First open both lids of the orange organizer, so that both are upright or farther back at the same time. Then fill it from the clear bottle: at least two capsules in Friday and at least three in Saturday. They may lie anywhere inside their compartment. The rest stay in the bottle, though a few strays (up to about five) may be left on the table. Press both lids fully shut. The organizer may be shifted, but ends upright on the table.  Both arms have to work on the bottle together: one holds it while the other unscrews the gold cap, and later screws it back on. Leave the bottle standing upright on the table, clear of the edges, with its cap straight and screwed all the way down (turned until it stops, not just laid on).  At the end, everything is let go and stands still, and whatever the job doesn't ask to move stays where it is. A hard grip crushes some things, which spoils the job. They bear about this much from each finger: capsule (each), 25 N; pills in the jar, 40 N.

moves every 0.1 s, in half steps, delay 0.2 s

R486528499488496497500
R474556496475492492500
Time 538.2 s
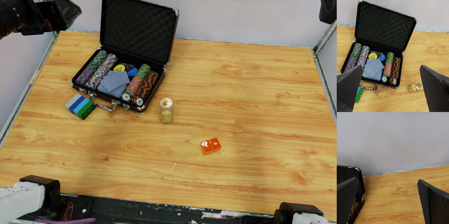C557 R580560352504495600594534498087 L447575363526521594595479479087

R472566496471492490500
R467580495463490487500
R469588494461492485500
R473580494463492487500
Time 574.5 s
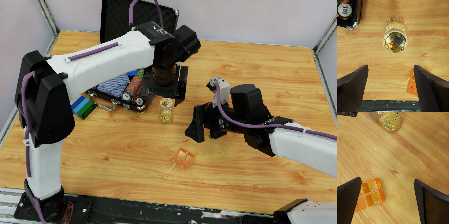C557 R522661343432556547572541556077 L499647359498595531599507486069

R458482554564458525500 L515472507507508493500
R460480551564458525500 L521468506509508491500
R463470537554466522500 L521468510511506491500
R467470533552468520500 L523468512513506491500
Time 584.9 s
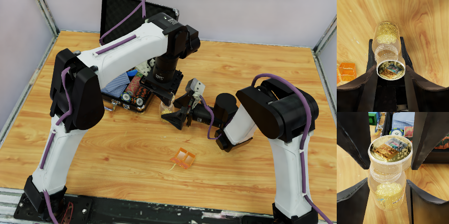C557 R499667363406504534534508594050 L504651364481598509545500589039

L487488489495496506490
L487494487495496506490
L485502487493496507490
L485506487493496507490
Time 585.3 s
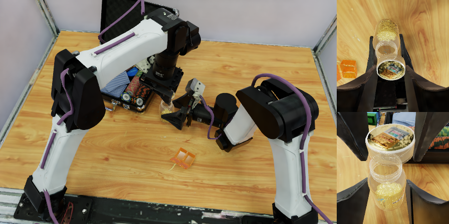C557 R499667363406504534534508594050 L504648365481598510545500589039

L487506489495496506490
L489506491495496506490
L489506491497496506490
L491506493497498506490
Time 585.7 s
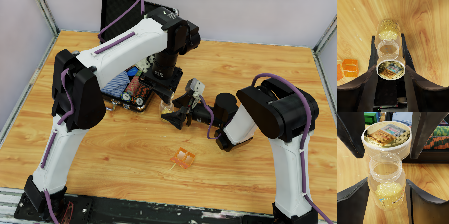C557 R499667363406504534534508594050 L504648364480598508544501590039

L492504495
L494502497
L496502498
hold
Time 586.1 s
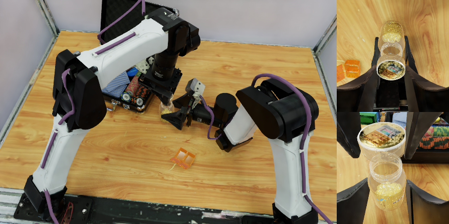C557 R499667363406504534534508594050 L503648363478597506543504590039

hold
hold
L485494489508514499490
L472486476516530501490
L461474467524544498490
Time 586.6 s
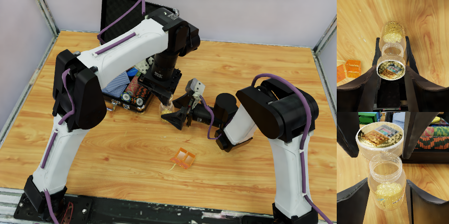C557 R499667363406504534534508594050 L502649363477597506543505590039

L470442474535554489490
R500484500 L478438480539560487490
R502468500 L485448483539562489490
R505462494507496493490 L487462487537562491490
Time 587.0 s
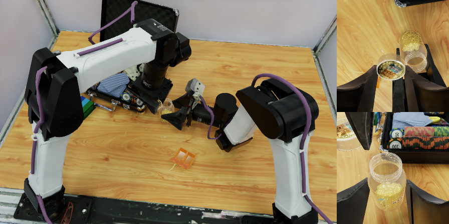C557 R499667363406504534534508594050 L493648354477596516559500581039

R509456487513494487490 L491470491538560493490
R516458477526488478490 L496474494538560493490
R523472466534484469490 L502474496538560493490
R531492457535482461490 L506476498538560493490
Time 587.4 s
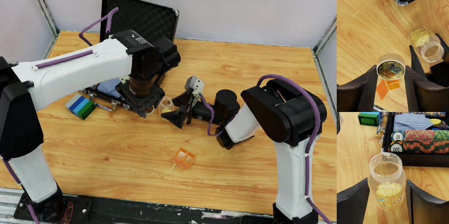C557 R499660362405507531531500595050 L487646348486593534580491560039

R532506453537480457490 L508476499538560493490
R534512451536480455490 L508478499538560493490
R536516451536478455490 L510476499539560491490
R536520449536478453490 L510476499539560491490
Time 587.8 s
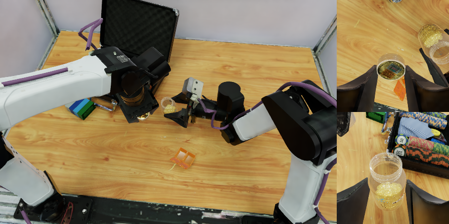C557 R502657358405519525520477595050 L484646344497589546592485536039

R536524449534478453490 L512474497539560491490
R536528447534478453490 L514474499539560491490
R536532449534478453490 L518474497539560491490
R534536449536478453490 L517476493537560489490
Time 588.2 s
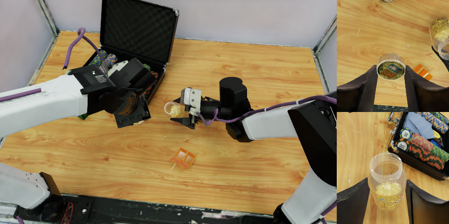C557 R507657354408533520504457590050 L481646341509582556598482511039

R534538451536478453490 L521476490535562489490
R536538455536478453490 L521474488535562489490
R539538457536480453490 L523472488537562489490
R539536457536480453490 L521474488537562487490
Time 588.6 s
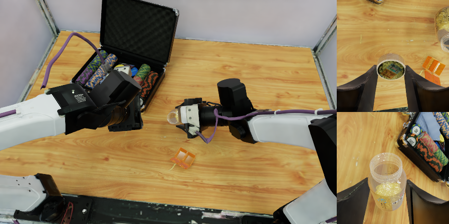C557 R509659350413545518487443582050 L479647338522577560597482488039

R539536457538480453490 L521474488537562487490
R541536457538480453490 L521472488537564487490
R541538457538480453490 L519470490537562489490
R543536458538480453490 L517470491537562489490
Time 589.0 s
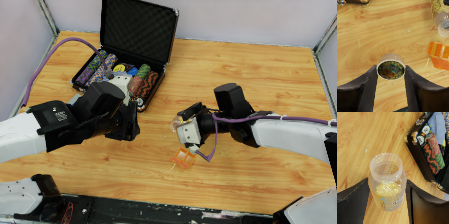C557 R512661345421558519468433567050 L477647333539570560590483461039

R541534463538480453490 L517470487537562489490
R536528473527486464490 L515472485537564487490
R531524481516492475490 L515472483539564487490
R527520488507498483490 L519472490533550487490
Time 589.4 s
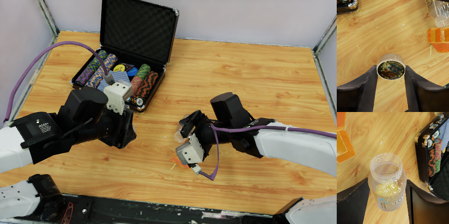C557 R515663341430568523449430550050 L475648331553564556578488439039

R523518488503500488490 L523472490531548487490
R519516486501500492490 L523472490529546488490
R517516487500500494490 L517476491529544488490
R513512487 L515474489531546487490
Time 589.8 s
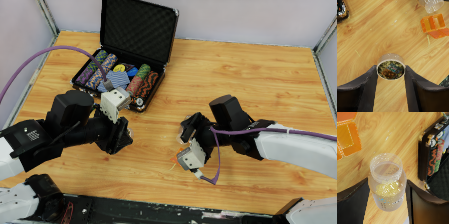C557 R517664341434571525445431548050 L474648328564559549565492424039

R507506493 L515472487531548487490
R504502498 L515474485531548489490
L515478489527538490490
L517482489521530490490
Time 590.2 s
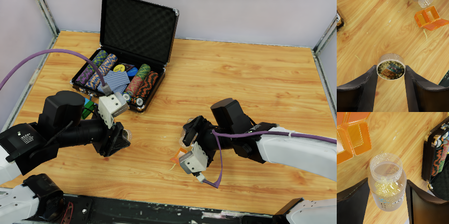C557 R519666340435572524443433548050 L473647327573553542551499414039

L517486493515522491490
L516484499513516491490
L514484501511512491490
L512484501511510491490
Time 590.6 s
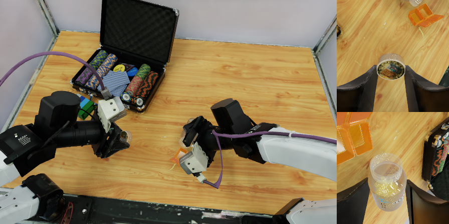C557 R519666339435572524443433548050 L473646326576552539545501411039

L512484503511508491490
L510484505509506493490
L509486507507504493490
L504490506
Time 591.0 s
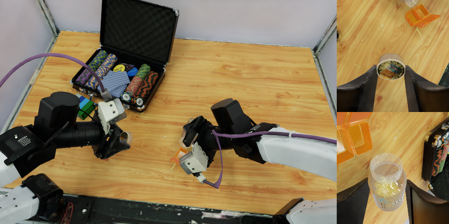C557 R519666339435572524443433548050 L474646325579549537541502409039

L502496504
hold
hold
L498504498
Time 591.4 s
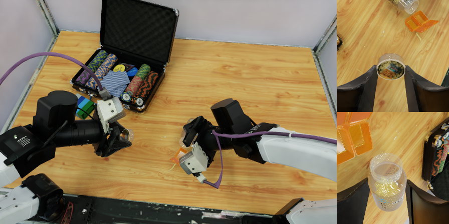C557 R519666339435572524443433548050 L475644326580546538540504409039

L498504498
L498504498
L498504498
L498504498
L498504498
L498504498
L498504498
L498504498
L498504498
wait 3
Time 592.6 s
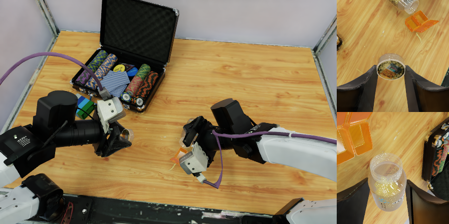C557 R519666339435572524443433548050 L475644326580547537540504409039

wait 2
R498500500511500493490
R496502500523502488490
R496502500533504483490
R498496506541506481490
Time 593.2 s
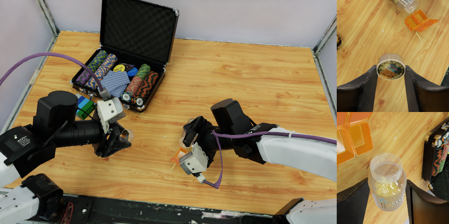C557 R518667338437573526441433545050 L475645326580547537540503409039

R501490518545508482490
R504484524549510482490
R506484524545510484490
R506480524543510484490
